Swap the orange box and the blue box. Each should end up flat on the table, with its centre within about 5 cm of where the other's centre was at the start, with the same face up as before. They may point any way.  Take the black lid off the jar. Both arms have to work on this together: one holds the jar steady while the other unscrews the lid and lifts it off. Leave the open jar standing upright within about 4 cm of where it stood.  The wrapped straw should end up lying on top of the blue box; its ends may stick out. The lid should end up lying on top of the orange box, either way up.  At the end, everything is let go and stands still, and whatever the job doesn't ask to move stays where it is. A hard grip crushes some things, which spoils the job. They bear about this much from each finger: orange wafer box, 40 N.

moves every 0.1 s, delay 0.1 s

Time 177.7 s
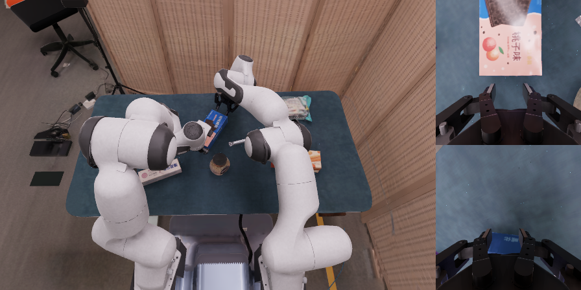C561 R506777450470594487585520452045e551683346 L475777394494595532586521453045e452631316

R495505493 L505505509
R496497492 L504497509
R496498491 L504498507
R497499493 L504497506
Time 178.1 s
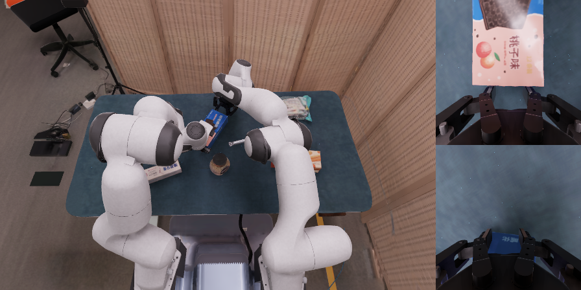C561 R505780448470595487586521452045e550680345 L477780398494594532586521453045e454634320

R497498495 L503496505
R497485496 L503483504
R497474495 L503471504
R497455494 L502451503
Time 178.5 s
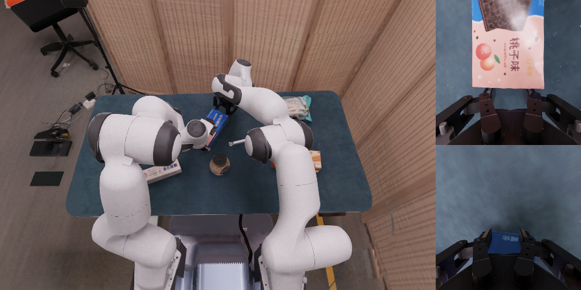C561 R505776448470595489585521452045e551677344 L477777398494595532586521453045e453632318

R496446493 L502443501
R497467493 L502462501
R497493493 L502487501
R497511495 L503505503
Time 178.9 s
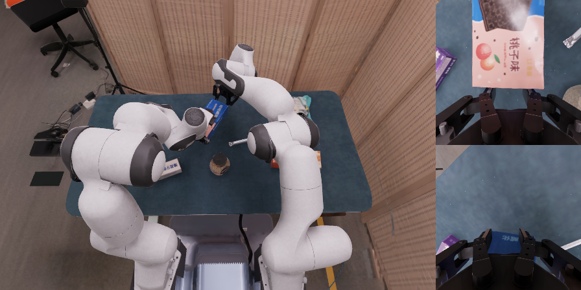C561 R504759447470595488585521452045e551669342 L477760398494594532586522453045e447624304

R497504497 L503501505
R497495497 L502494506
R498499496 L503495504
R498504495 L503496504
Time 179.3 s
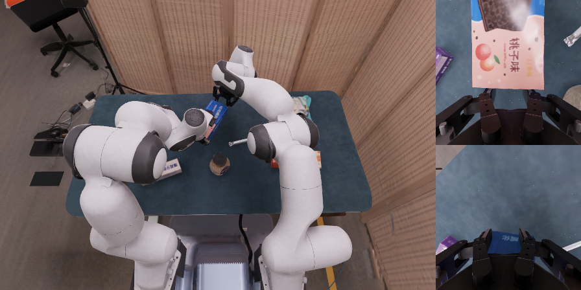C561 R504760447470595488585521452045e551669342 L477762398494595531586521453045e448625305

R497504496 L503496504
R497501496 L503496504
R497501496 L503496504
R497502496 L503496504
R497502496 L503496504
R497502496 L503496504
R497502496 L503496504
R497502496 L503496504
R488502490499501500500 L489495501501502499500
R478502485499504500500 L476495497501505499500
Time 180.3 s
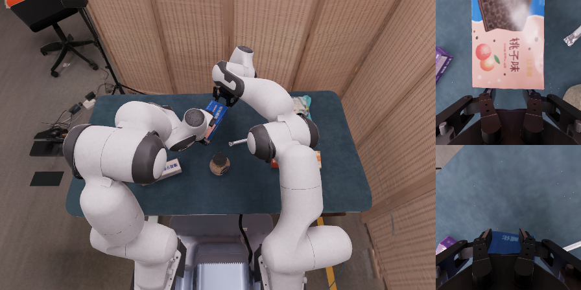C561 R504761447470595488585521452045e551669342 L476762398494595531585521453045e447625305

R470501480499505500500 L467494494501506499500
R472501480499505501500 L470495494501506498500
R476501482499505501500 L474495495501505499500
R475501482499505501500 L473495495502505498500
